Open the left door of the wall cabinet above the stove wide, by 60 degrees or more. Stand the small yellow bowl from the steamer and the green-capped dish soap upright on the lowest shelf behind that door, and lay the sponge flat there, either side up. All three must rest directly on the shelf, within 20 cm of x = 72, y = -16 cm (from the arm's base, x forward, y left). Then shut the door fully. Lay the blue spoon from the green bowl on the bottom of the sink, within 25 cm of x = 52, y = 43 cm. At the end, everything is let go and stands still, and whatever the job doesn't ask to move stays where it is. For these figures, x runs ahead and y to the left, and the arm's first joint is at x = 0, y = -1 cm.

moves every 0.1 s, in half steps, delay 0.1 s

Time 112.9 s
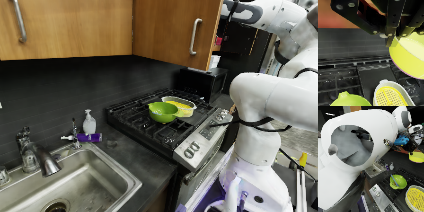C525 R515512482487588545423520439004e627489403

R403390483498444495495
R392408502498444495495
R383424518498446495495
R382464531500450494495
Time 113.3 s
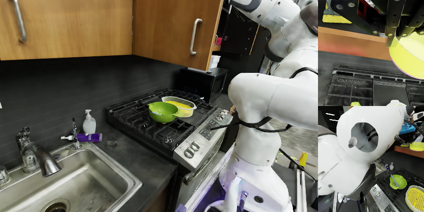C525 R504495480474588539444519420004e620488408

R386498539500456494495
R397518539500462494495
R398526540501474496495
R396526541503484499495
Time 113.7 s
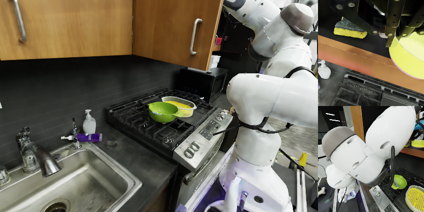C525 R491494484467589531464519409004e608489415

R391526543504490501495
R411516536506494500495
R433510527508498501495
R454504523511500500495
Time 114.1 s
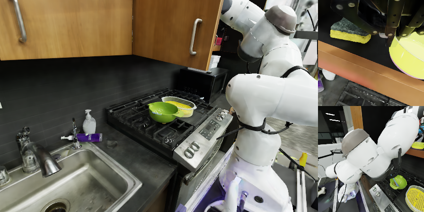C525 R480500488466590526471516406004e599491419

R469500518511502500495
R473502515511502500495
R473502515511502500495
R473504513511502500495
R473504513511502500495
R473504513511502500495
R474504511511502500495
R474504511511502500495
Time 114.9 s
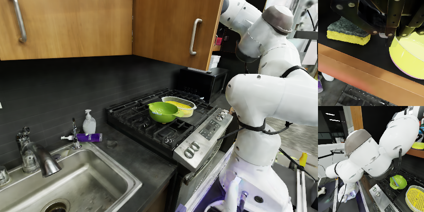C525 R479501490465590527471517406004e597491420

R476502506509502499527
R484500502507502498527
R492498499503504499526
R500494500503504499517
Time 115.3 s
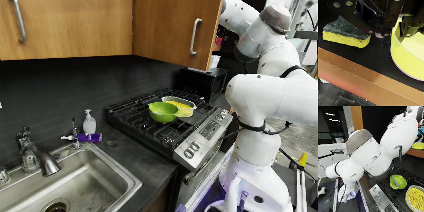C525 R475502491465589529472520406019e596491420

R504492500500504500508
R506494500
R506498502
R506500502
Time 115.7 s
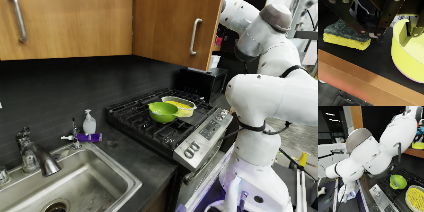C525 R475501490466589531471521407031e596490420

R506500502
hold
hold
hold
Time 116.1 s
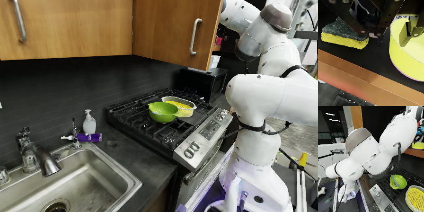C525 R476501491466589531470521407031e596490420

R519468490501494503540
R539436483500486504540
R556432483502472512540
R568444486501458513540
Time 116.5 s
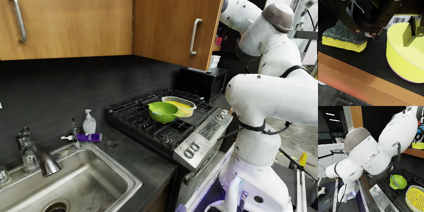C525 R477497491463588531471521407047e598490419

R572470492500448515536
R569490493497442518528
R544504487496454516519
R536508484495456517510
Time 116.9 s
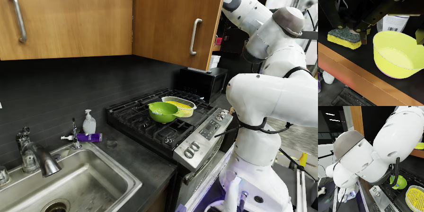C525 R488490493453585526487522403082e606492418

R530508479496458516500
R530504479497458514500
R527502481498466510500
R527502481498470510500
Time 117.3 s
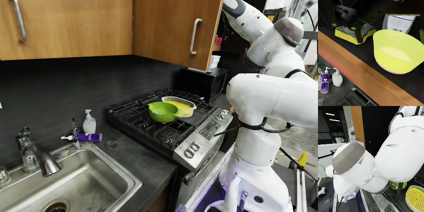C525 R492490494444581517501521402088e610499420

R526500482497472507500
R526500482497472507500
R526500484497474507500
R527500487497474507500
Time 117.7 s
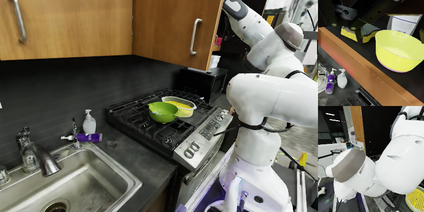C525 R495490494440579512509521403088e612503421

R527500487497474507500
R523500485496476505500
R517500483496480505500
R513500484497484503500
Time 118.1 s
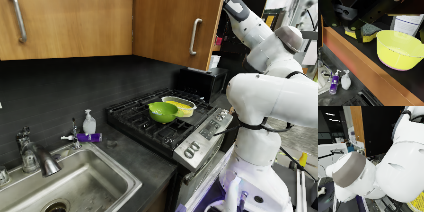C525 R498491494437578507515521403088e613505421

R507498483497486501500e504506501
R507498483497488501500
R507500483499488502500
R508500486500490500500
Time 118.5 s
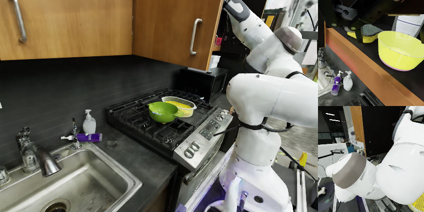C525 R498490493436577505517521404088e613506421

R509500488500492500500
R507500492
R504500495
hold
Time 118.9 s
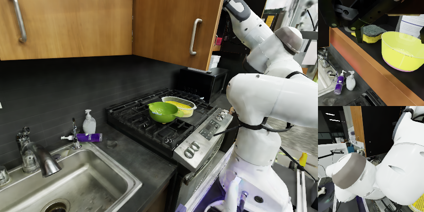C525 R499490492437577503521521404088e613506421

hold
hold
hold
hold
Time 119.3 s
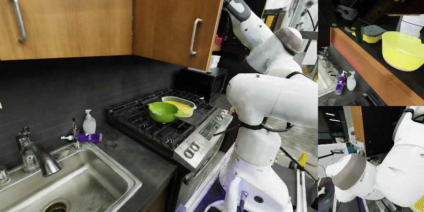C525 R499490492436577503521521404088e614506421

hold
R506492496499502502500e505498498
R529468486498504506500e522494487
R563432471494510510500e548488472
R606392449492516516500e576480448
R645360422489522522500e604474423
R673338388489528522500e625466396
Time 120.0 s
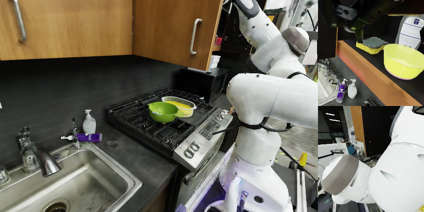C525 R508479488430572502518520404088e619505417

R683332351487530521500e633460370
R627390385490524509500e594466397
R614400362491526507500e587462382
R596400332487526506500e580460364
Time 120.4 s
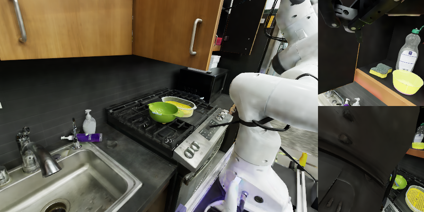C525 R535453468422562507505518402088e637501401

R593392285484528507500e578456335
R586402254487532501500e574452301
R562432245485536494500e560450283
R523468256484538487500e536452278
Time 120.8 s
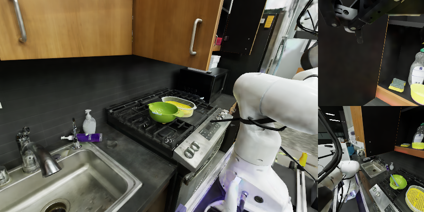C525 R551434433418556510497513401088e648497380

R488498280481538484500e512456290
R459522314479536483500e491460310
R447536352479534483500e478468337
R443542389478530485500e471474366
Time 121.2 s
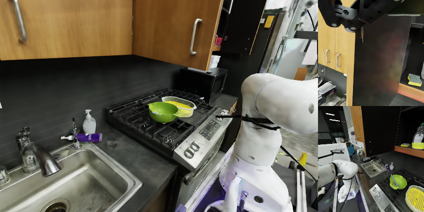C525 R551430394423562518483508402088e652492350

R450540424479526487500e472478397
R463532462481522493500e476484430
R480522492486516497500e485488462
R490514509488512497500
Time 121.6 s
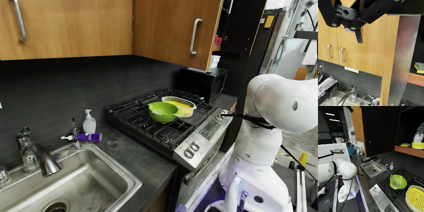C525 R544435379429567522475504403088e649490334

R495508517489508500500
R495506517491508501500
R495506517491508501500
R495506517491508501500
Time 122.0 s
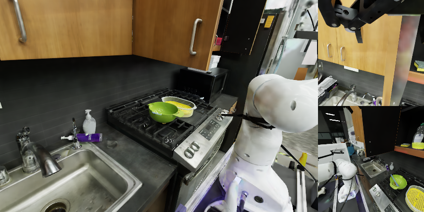C525 R544435379430568522473503404088e648490333

R496504516494506500500
R497500514496504500500
R496498509
R498496506
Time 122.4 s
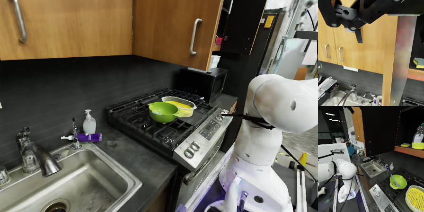C525 R544436381430568521471500404088e648489333

R497496501
R500494500
R500494500
R498494499
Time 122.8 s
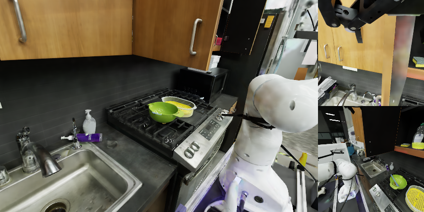C525 R544437381431569521470499404088e648489332

R498494499
R498494499
R498496499
hold
hold
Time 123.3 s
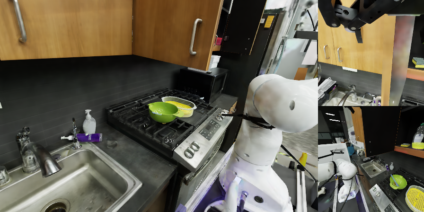C525 R544436381430568521470499405088e648489332

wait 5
R484520518506502513500
R472538534511506528500
R476544534509506525500
R465550534508506524500
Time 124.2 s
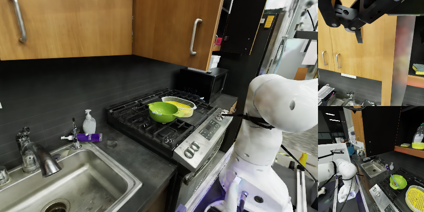C525 R539436383426563523470500405088e649491332

R452542535509508525500
R453534531509508521500
R487532549506508513500
R525526568503510508500
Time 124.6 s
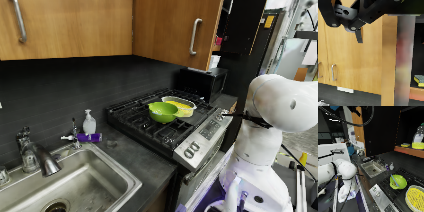C525 R532439387419553526468499405088e651496330

R553518583504510506500
R550516565503506503500
R550516563503506503500
R556514571506508502500
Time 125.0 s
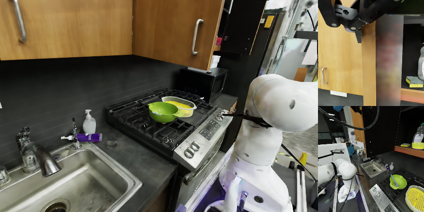C525 R536440396419550529465498406088e652498330

R560512582506508502500e505514493
R549512567504508500500e502510490
R549512571504508500500
R550510576504510500500
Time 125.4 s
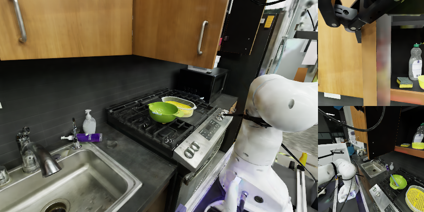C525 R543440406418549531463498407088e653500331

R554510586504510500500
R544510569504508500500
R542510574504508500500
R539508582504510500500e495488502
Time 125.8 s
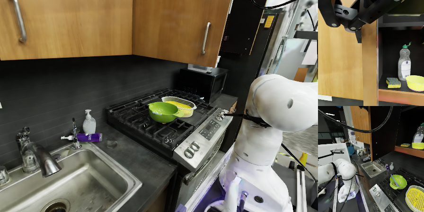C525 R550440415419547535460498408088e653500331

R541508592504510500500e493482506
R532508577503510499500
R530508583503510497500
R528508588503510497500
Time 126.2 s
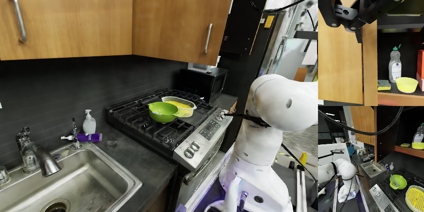C525 R555440425419545538457498410088e653499331

R528508599503510497500
R522508582503508497500
R518508586503506499500
R512506591
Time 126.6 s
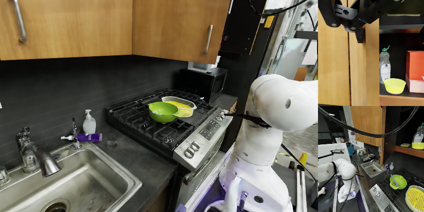C525 R559441437420544542453499412088e652496333

R510506601503504499500
R504506581
R499506585503502499500
R495504590
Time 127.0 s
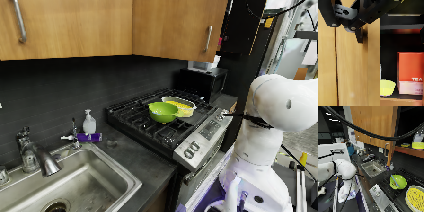C525 R561441448421542544451498413088e651493337

R493504600504500500500
R492504581
R487504587
R484504590502500501500
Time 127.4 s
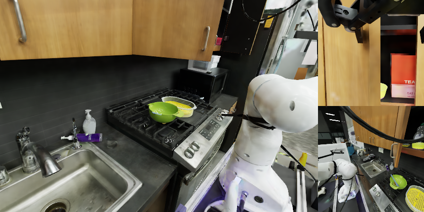C525 R562441460421541545450499413088e650490344

R480502600
R481502581
R475504585504500500500
R469504589
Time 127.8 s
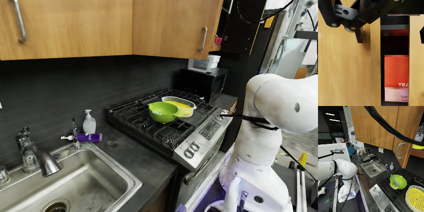C525 R561441471420539546449498414088e649487351

R466504598504500500500
R468506580
R463506584503502499500
R459504587503504499500
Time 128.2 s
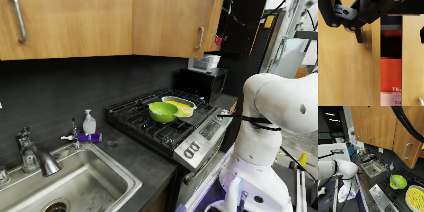C525 R558441482420537547449499414088e646484359

R454504596502506501500
R459504576
R454506579503506499500
R449506581503508499500
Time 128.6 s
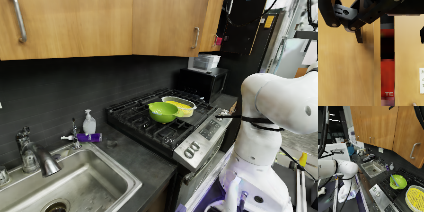C525 R554441493421536550446498416088e643480365

R443506589503510499500
R450508573503508499500
R443508574501508498500
R438506576500510500500
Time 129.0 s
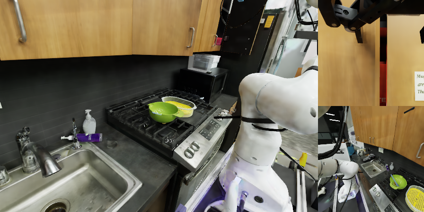C525 R549441503423534554443500418088e638477372

R430506584499512502500
R439506566499510502500
R434508564499512502500
R436506559497512501500
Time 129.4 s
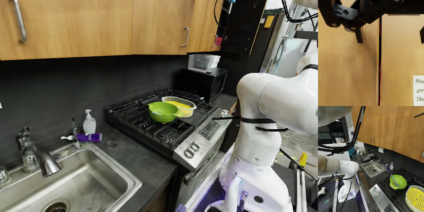C525 R542441512425532558439501421088e632474377

R437508557497512501500
R438508553497510501500
R443508546497508501500
R457508533
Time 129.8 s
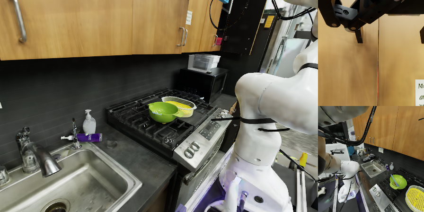C525 R535440519428531562435501424088e626471381

R461508528
R465508523497504501500
R465510523
R461512521
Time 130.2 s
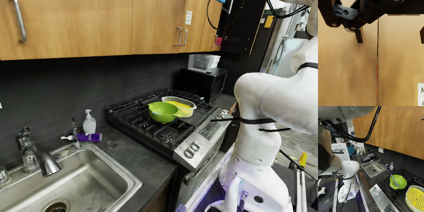C525 R533440522429531564433502425088e623469384

R465512518
R465512518495504502500
R462512520495504502500
R465514518
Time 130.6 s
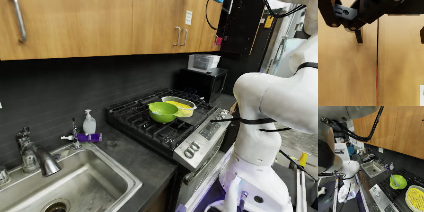C525 R531440524430530565433502426088e621468385

R469514514
R472514511
R476512508
R477512508
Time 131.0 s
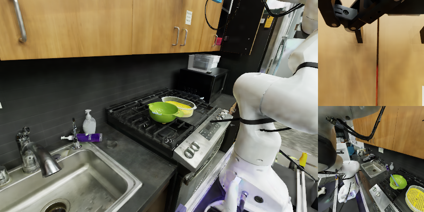C525 R529440525431531565432501427088e619468386

R476514508
R478514506
R483510504
R488506502
